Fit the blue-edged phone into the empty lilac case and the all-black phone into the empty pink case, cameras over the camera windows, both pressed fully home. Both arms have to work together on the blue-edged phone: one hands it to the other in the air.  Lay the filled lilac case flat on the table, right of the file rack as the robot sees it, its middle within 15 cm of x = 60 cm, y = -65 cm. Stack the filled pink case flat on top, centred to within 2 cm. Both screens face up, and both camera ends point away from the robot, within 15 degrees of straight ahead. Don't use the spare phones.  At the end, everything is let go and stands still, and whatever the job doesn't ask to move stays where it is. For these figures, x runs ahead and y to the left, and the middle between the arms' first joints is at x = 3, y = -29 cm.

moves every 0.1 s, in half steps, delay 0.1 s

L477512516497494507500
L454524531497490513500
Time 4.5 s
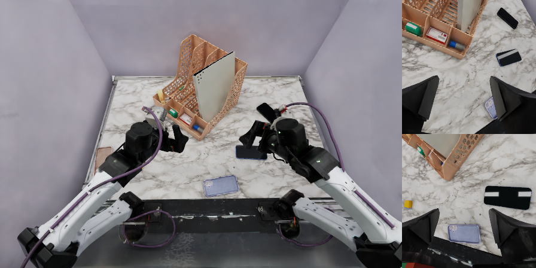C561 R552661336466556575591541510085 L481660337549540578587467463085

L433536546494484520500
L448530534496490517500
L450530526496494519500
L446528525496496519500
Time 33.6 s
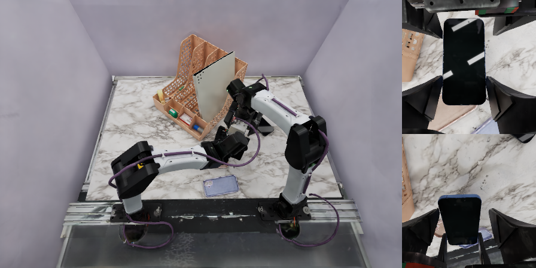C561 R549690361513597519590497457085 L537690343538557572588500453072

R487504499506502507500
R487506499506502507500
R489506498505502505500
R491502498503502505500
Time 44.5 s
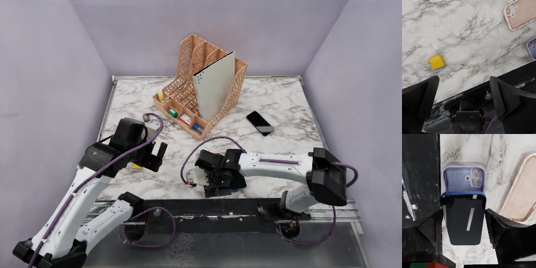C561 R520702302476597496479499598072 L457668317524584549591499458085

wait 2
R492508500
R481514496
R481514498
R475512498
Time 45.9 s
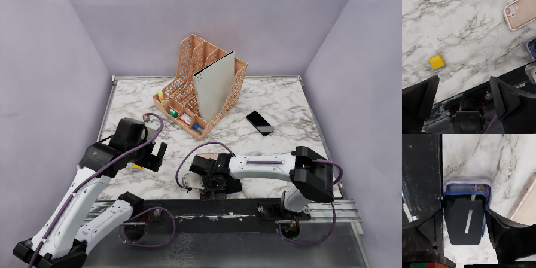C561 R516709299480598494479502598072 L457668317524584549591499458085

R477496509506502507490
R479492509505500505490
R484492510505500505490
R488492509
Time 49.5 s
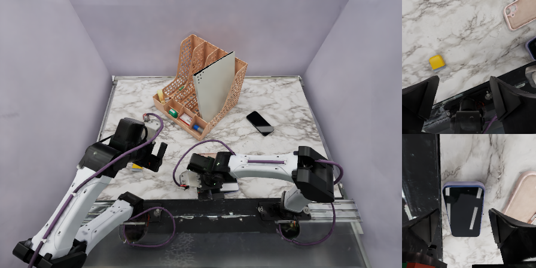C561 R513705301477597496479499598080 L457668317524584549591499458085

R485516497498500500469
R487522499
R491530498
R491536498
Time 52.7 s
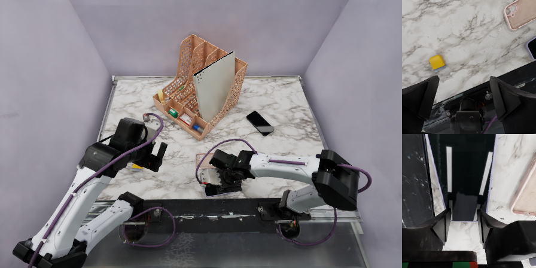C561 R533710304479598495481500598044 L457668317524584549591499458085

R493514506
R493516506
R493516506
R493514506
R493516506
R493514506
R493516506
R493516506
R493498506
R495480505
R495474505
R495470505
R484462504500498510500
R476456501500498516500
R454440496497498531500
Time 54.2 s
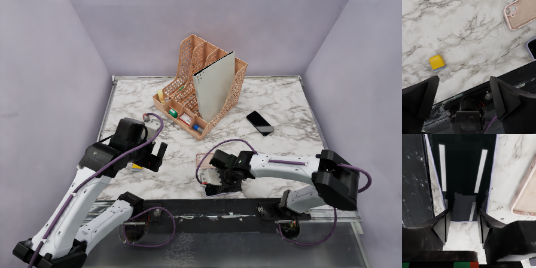C561 R533710304478597495480501598043 L457668317524584549591499458085

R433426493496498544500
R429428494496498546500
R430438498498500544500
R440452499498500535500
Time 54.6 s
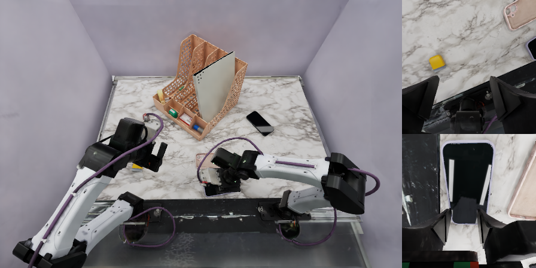C561 R528706302466594492479501598043 L457668317524584549591499458085

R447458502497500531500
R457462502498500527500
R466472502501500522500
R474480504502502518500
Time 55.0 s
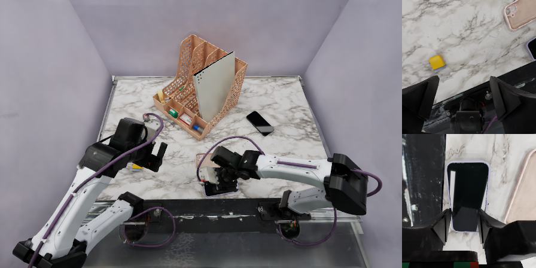C561 R523704301458590490479501598043 L457668317524584549591499458085

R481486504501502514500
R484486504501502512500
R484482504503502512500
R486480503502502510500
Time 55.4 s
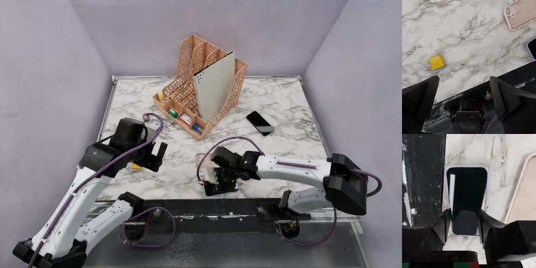C561 R521704301455589490479501598043 L457668317524584549591499458085

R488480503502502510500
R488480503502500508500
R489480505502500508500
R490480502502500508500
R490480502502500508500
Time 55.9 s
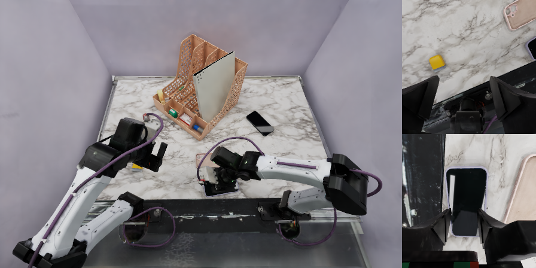C561 R521704301454588490480500598043 L457668317524584549591499458085

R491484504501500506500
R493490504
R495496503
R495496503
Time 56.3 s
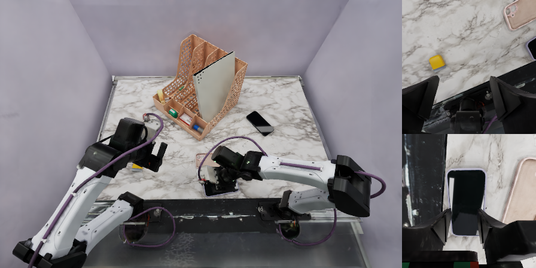C561 R520702301452587490479499598043 L457668317524584549591499458085

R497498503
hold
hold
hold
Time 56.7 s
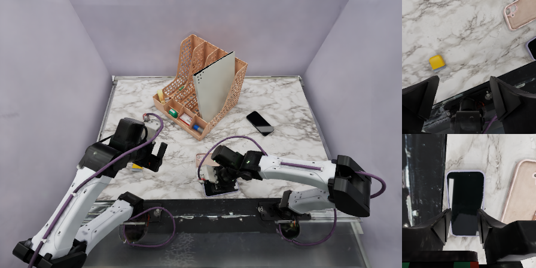C561 R520701301451587491479499598043 L457668317524584549591499458085

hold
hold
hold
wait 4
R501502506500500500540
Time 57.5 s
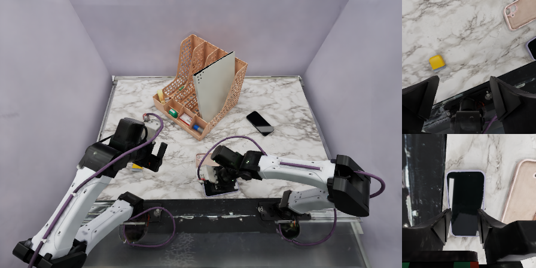C561 R520702301452587490479499598043 L457668317524584549591499458085

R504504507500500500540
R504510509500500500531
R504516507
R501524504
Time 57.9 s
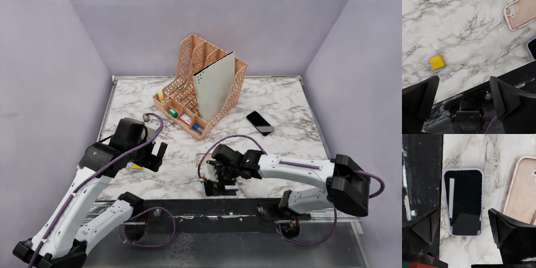C561 R520702303452587491481500598084 L457668317524584549591499458085

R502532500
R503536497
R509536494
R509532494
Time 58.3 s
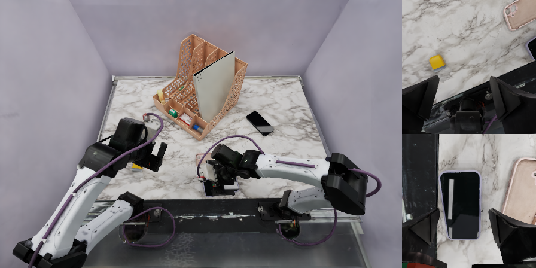C561 R519705303451587491481499598084 L457668317524584549591499458085

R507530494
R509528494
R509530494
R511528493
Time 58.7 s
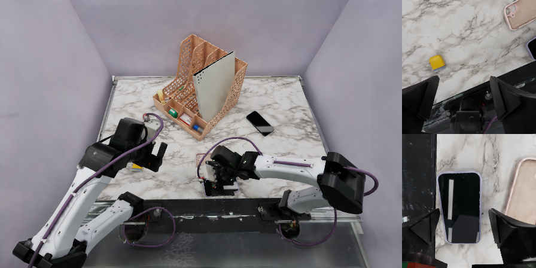C561 R519707303451587491481499598084 L457668317524584549591499458085

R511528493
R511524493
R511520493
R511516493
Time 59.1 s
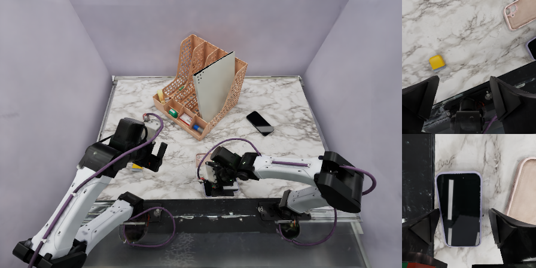C561 R519709304451587491481499598084 L457668317524584549591499458085

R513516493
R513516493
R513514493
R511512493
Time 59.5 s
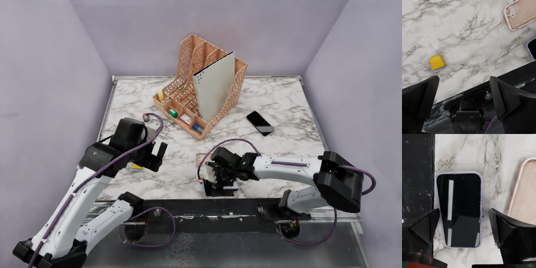C561 R519709303450586491481499598084 L457668317524584549591499458085

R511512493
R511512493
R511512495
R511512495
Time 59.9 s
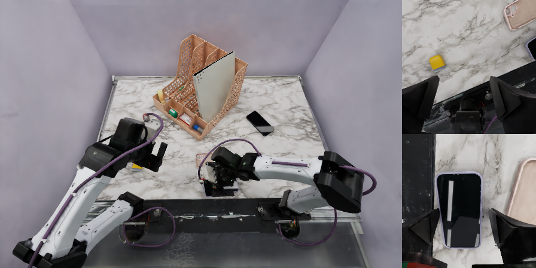C561 R519709303449586491480499598084 L457668317524584549591499458085

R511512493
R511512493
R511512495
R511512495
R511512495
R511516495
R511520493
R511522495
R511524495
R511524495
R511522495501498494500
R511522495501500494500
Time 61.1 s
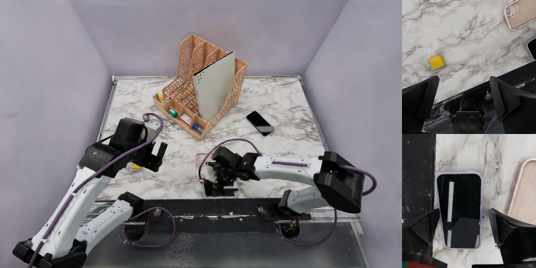C561 R519709303449585490480499598084 L457668317524584549591499458085

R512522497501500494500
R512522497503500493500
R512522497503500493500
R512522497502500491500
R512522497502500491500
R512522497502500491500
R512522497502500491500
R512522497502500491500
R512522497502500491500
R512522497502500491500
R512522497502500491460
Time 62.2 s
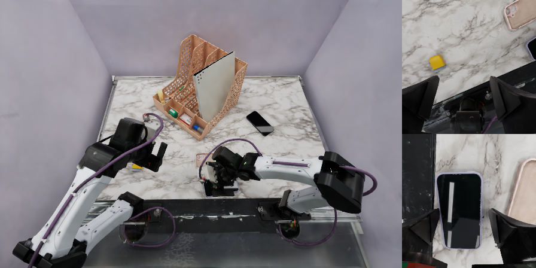C561 R519709303448585490480499598084 L457668317524584549591499458085

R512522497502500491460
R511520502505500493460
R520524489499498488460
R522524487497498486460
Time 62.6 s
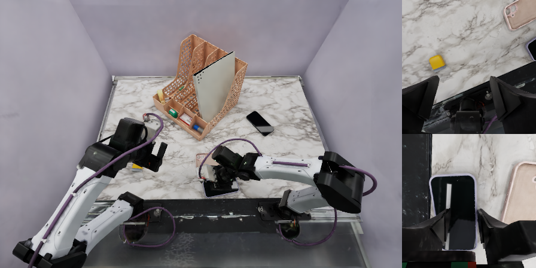C561 R517709305446584494481495598038 L457668317524584549591499458085

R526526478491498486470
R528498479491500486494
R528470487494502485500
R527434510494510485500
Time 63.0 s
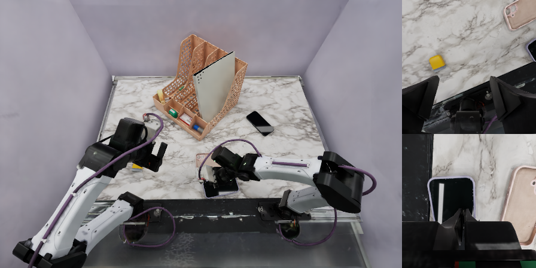C561 R517709305446584492479495598000 L457668317524584549591499458085

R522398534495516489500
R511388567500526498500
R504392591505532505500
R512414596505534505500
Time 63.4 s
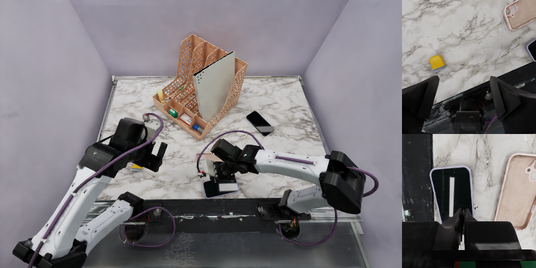C561 R520701308452587492485501599000 L457668317524584549591499458085

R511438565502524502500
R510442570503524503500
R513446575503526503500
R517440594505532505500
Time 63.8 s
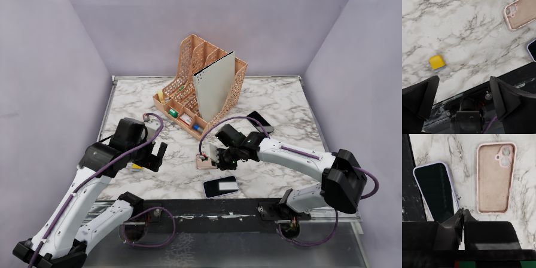C561 R523695318452588497497502600000 L457668317524584549591499458085

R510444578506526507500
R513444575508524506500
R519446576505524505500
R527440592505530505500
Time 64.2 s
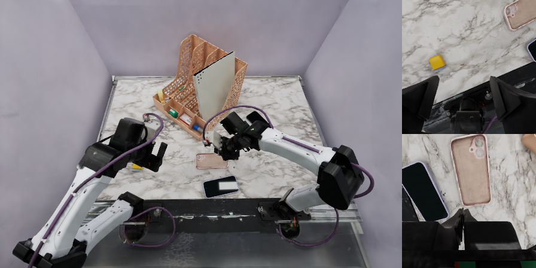C561 R526692329453588503510502600000 L457668317524584549591499458085

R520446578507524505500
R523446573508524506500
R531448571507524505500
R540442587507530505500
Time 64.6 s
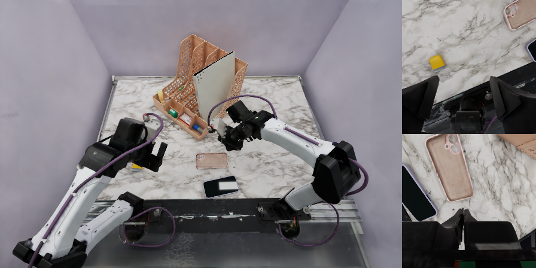C561 R530689339453588508521502598000 L457668317524584549591499458085

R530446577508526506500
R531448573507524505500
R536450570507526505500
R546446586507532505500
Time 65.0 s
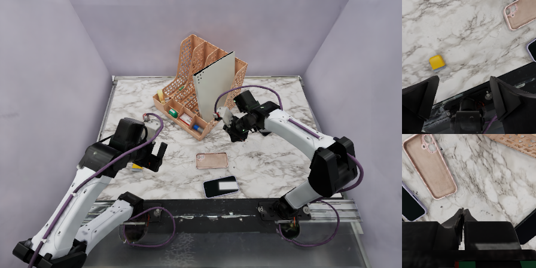C561 R536686349455588514533502594000 L457668317524584549591499458085

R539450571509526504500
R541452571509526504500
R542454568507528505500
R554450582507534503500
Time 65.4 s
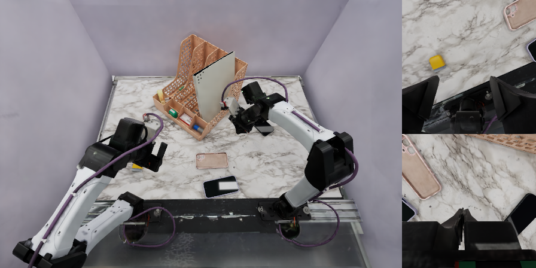C561 R542684358457588519543502590000 L457668317524584549591499458085

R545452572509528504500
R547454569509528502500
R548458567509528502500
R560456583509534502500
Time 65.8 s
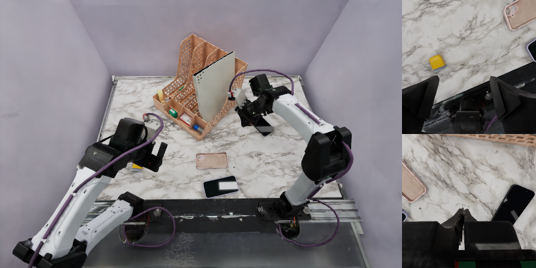C561 R549683367459588524553502585000 L457668317524584549591499458085

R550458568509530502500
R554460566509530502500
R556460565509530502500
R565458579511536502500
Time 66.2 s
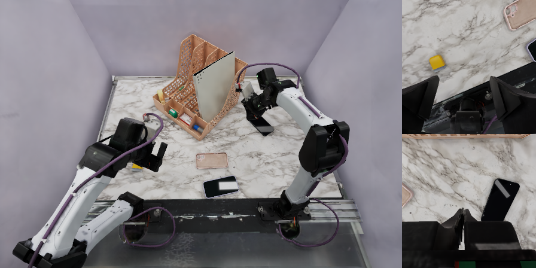C561 R557683376462588528563502578000 L457668317524584549591499458085

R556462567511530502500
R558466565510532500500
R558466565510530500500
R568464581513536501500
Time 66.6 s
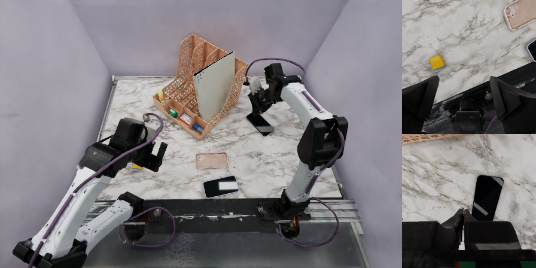C561 R565684384466588532572502569000 L457668317524584549591499458085

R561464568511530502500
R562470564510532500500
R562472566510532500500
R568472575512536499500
